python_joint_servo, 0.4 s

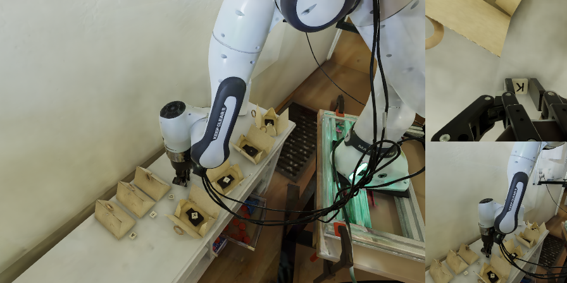R joints 11 47 3 -118 -9 164 23, 531 149 16, 0 0 -100, 1 100 0, 25. Camera 298 571 764, 19 -64 -75, -96 -29 0
arm.servo_j([0.197, 0.818, 0.048, -2.058, -0.161, 2.858, 0.406])
arm.gripper.move(0.025)

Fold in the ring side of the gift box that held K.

arm.servo_j([0.128, 0.585, 0.104, -2.203, -0.112, 2.783, 0.388])
arm.gripper.move(0.083)
